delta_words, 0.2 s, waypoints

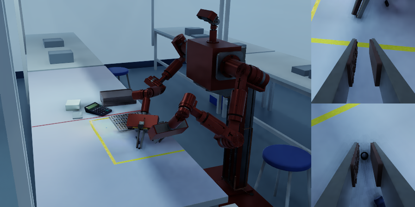R -85 822 1613, -13 70 -70, -98 0 19, 14. L 10 722 1473, -34 71 62, 88 0 47, 15. Camera 839, 0 34 94, 100 0 0

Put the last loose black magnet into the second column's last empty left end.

R up 1 tipaway 0 close 14 L right 0 tipaway 0 open 1
